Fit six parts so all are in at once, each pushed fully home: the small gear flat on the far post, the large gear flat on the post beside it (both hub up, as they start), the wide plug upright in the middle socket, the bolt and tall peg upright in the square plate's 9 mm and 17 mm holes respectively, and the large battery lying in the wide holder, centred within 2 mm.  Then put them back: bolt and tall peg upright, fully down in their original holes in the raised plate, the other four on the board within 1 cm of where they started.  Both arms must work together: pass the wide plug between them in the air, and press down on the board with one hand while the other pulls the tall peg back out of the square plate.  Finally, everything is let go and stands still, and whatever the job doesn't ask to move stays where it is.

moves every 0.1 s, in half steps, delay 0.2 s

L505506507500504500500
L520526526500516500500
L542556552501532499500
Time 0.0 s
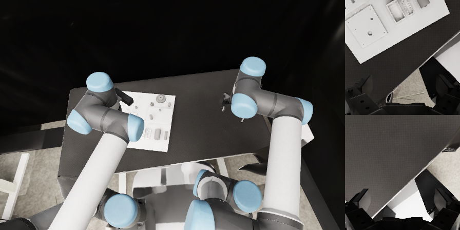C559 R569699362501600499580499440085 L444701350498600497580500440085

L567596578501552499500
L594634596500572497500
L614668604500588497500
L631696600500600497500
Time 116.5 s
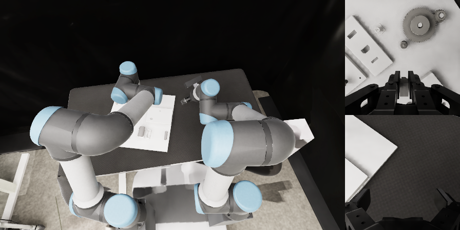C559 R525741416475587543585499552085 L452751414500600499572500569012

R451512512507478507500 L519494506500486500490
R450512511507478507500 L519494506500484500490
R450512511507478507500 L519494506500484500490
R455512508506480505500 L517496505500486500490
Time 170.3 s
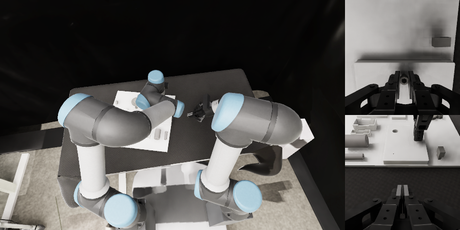C559 R525757398422562510512499599001 L483764413500600502599501487012

hold
L500500500500500500514
L500500500500500500510
L500500500500500500510
L500500500500500500510
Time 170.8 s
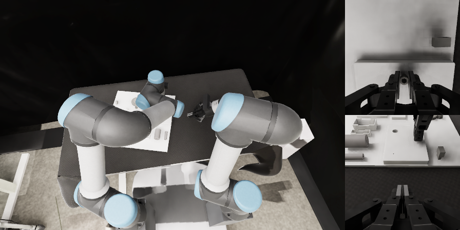C559 R525757398422562510512499599001 L483764413500600502599500487012

L499502499
L500502497
L500502497
hold
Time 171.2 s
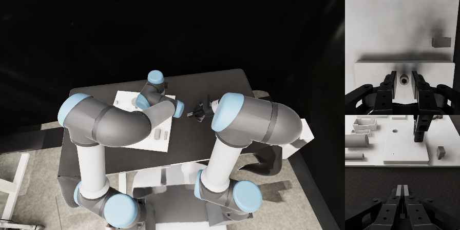C559 R525757398422562510512499599001 L483764413500600502599500487022

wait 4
L501494501
L501488501
L501480501
L501472501
L496462507500500500506
L489452512500500500506
L491458513500500500506
L492468512501500499506
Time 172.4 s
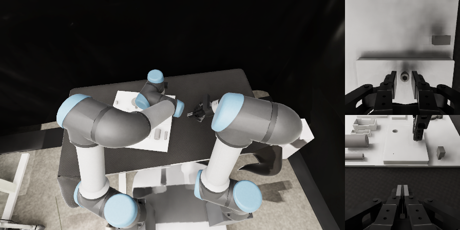C559 R525757398422562510512499599001 L482762413500600501599501487022

L495478509
L496484507
L497488506
L499490504
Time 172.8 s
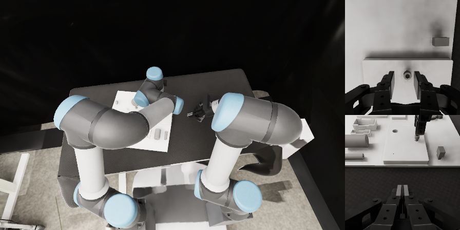C559 R525756398422562510512499599001 L481759414500600501599501487028

L499492504
L500494503
hold
hold
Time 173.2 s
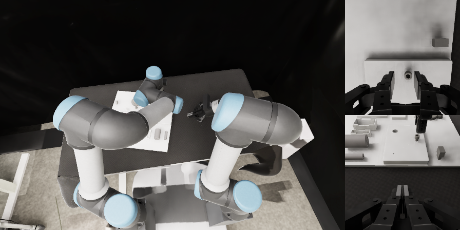C559 R525756398422562510512499599001 L481758414500600502599500487028

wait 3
L484504518
L441506562
L381514616497500500500
L321524659
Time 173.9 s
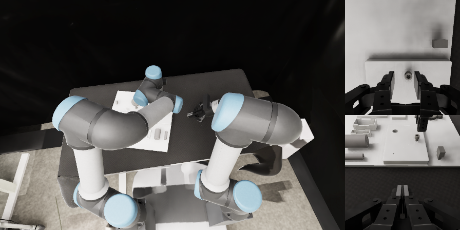C559 R525756398422562510512499599001 L480757415500600502599500487028

L342524635
L322528633
L346528604
L386524572
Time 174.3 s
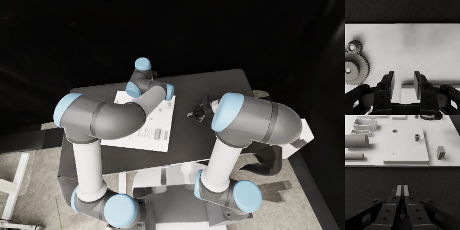C559 R525756398422562510512499599001 L464758431500600502599500487028

L424518545
L459514522
L478512510
L490510502
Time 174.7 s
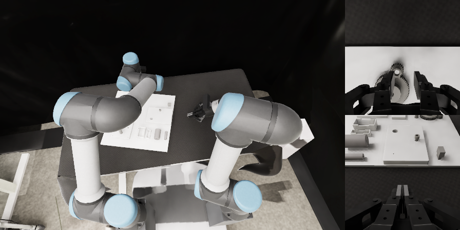C559 R525756398422562510512499599001 L450760441500600501599500487028

L494510500
L499508499
L500506500
hold
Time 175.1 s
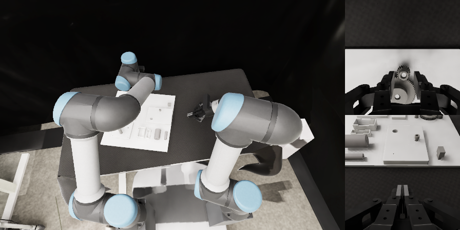C559 R525756398422562510512499599001 L448761442500600501599500487028

hold
hold
hold
hold
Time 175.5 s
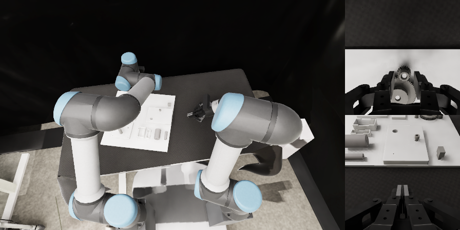C559 R525756398422562510512499599001 L447762442500600501599500487028

L501506499
L500520500
L499528499
L499526499
L500520497
L500514497
L500508497
L500506497
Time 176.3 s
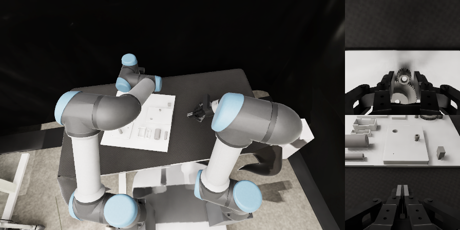C559 R525756398422562510512499599001 L447764442500600501599500487028

L500504497
L500504497
hold
hold
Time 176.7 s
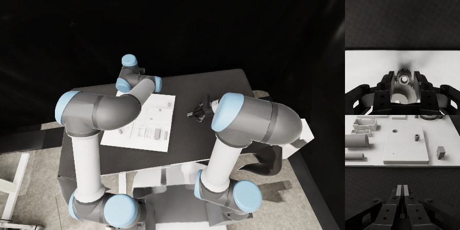C559 R525756398422562510512499599001 L447765442500600501599500487028

hold
hold
hold
L500500503500500500472
L500500503500500500472
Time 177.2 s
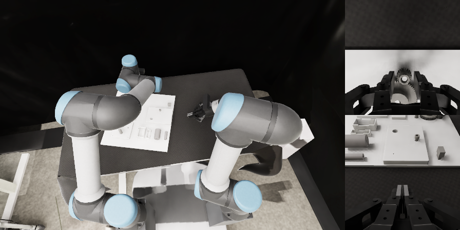C559 R525756398422562510512499599001 L447765441500600501599500487028

L500500503500500500472
L500498503
L500498500500500500486
L500498500500500500486
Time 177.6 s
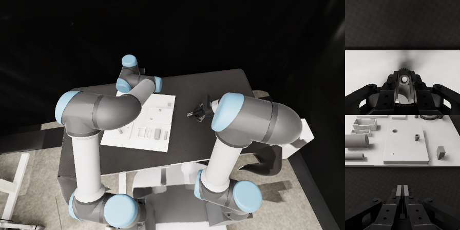C559 R525756398422562510512499599001 L447765441500600501599500487015

L500498500500500500486
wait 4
L501496501
L500494503
L500492503
L500490503
L500486500
L500484500
L500480500
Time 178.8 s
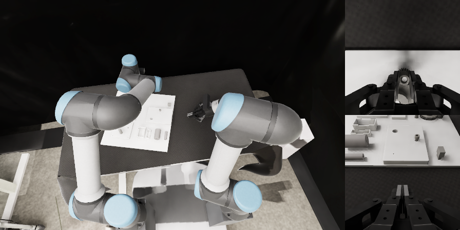C559 R525756398422562510512499599001 L447765442500600500599500487015

L500476500
L501474501
L500472503
L503468500
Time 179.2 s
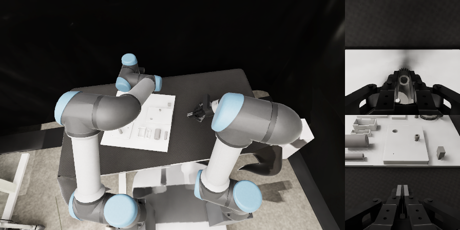C559 R525756398422562510512499599001 L447763441500600500599500487015

L503464497
L503470497
L503476497
L503484500
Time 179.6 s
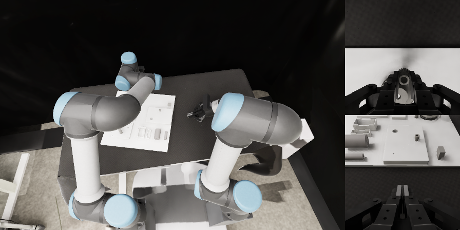C559 R525756398422562510512499599001 L447760441500600500599500487015

L503488500
L501492501
L501496501
hold
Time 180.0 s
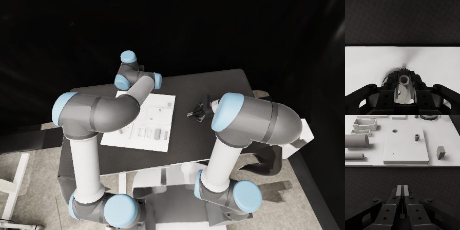C559 R525756398422562510512499599001 L448758441500600500599500487015

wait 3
L529510486
L591526448
L646540405
L656542391
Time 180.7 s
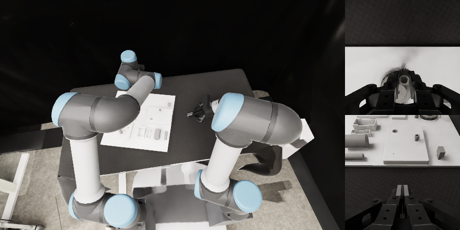C559 R525756398422562510512499599001 L449758441500600501599500487015

L623534409
L579524437
L542514463
L519508479
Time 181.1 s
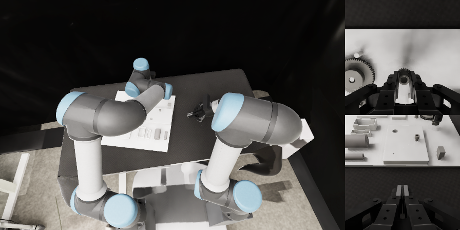C559 R525756398422562510512499599001 L465762430500600501599500487015

L508504488
L503502494
hold
L496500502
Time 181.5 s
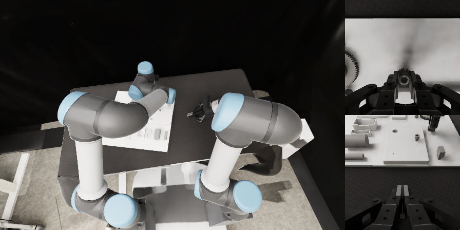C559 R525756398422562510512499599001 L470763427500600501599500487015

L494500503
L494500503
L494500503
L496500504
L497500503
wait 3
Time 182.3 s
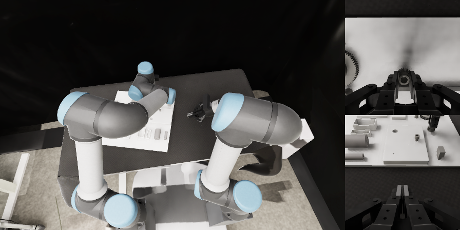C559 R525756398422562510512499599001 L470763427500600501599500487015

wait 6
L500504500
L499508499
L499510499
L499510499
L499508499
L500506500
L500504500
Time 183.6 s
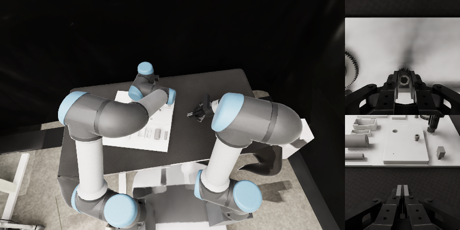C559 R525756398422562510512499599001 L469764427500600501599500487015

hold
L499502499500500500514
L499502499500500500511
L499502499500500500511
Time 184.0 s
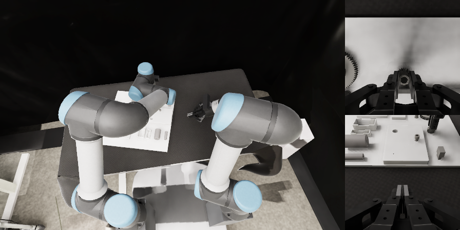C559 R525756398422562510512499599001 L469765427500600501599500487015

L500500500500500500511
hold
hold
hold
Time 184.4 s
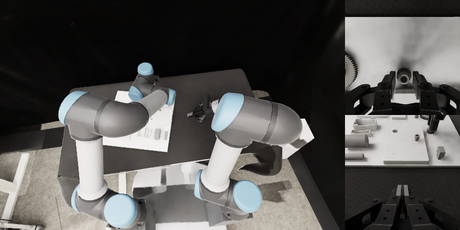C559 R525756398422562510512499599001 L469765427500600501599500487026

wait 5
L500494500
L500490500
L492472503500500500521
L485456505500500500521
L485458505501500501521
L487464505503500500520
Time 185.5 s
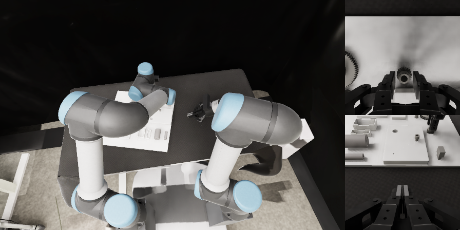C559 R525756398422562510512499599001 L469764427500600500599500487026

L492476503503500500506
L496484502
L497488503
L499490501
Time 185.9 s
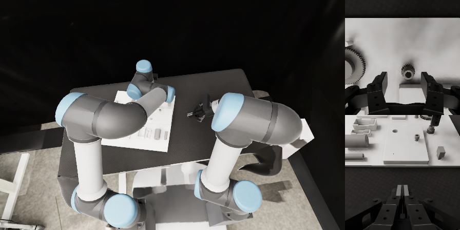C559 R525756398422562510512499599001 L467761427500600500599500487046

L499492501
L499494501
hold
hold
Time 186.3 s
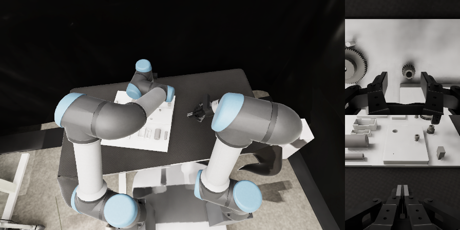C559 R525756398422562510512499599001 L467760427500600501599500487046

hold
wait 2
L454508512
L363518535497500500500
L316522541
